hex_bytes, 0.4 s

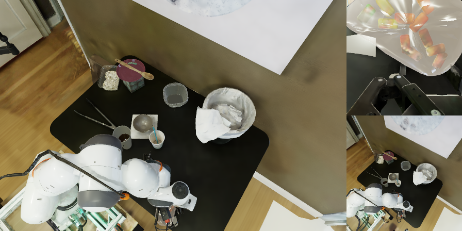R 44 1283 150, -1 100 -1, -34 0 94, 62. Camera 1291, 2 88 47, 100 -2 0

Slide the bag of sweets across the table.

87F7757F58068088424B8
